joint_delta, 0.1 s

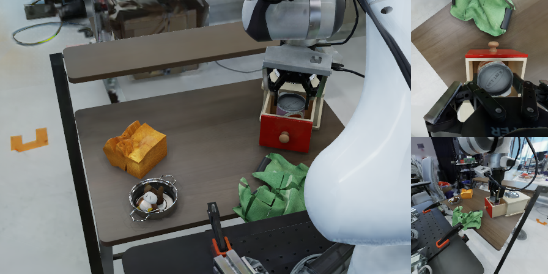R joints -7 38 -2 -109 1 146 16, 611 -99 112, -3 1 -100, 44 90 -1, 66. Camera -364 319 898, 74 -17 -65, -22 -98 0

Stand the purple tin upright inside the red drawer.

R500549501522501541501501
